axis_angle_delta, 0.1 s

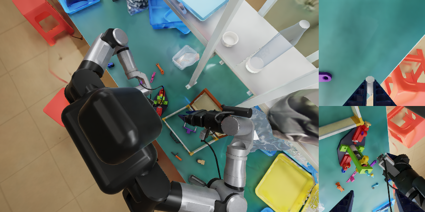R 295 -72 282, -32 52 -79, -87 16 46, 54. L 145 213 50, -10 19 -98, -88 -47 0, 10. Camera 118 -109 1044, 13 19 -97, 81 -58 0

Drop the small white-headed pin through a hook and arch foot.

right position: 0.0 0.0 0.0; rotation: -0.29 -0.35 -0.89 0.1; gripper: 5.4
left position: 0.2 -0.2 2.1; rotation: -0.49 -0.81 -0.33 0.5; gripper: 0.0
